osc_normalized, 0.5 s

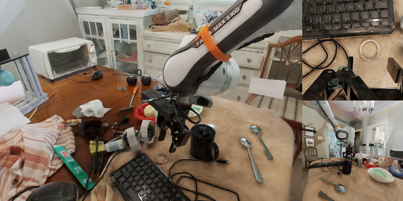R 580 126 81, 12 23 -96, 89 -45 0, 58. Camera 378 533 518, 46 -72 -51, -85 -53 -2

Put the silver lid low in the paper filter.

[0.051, 0.038, -0.189, 0.000, 0.000, 0.000, -0.32]
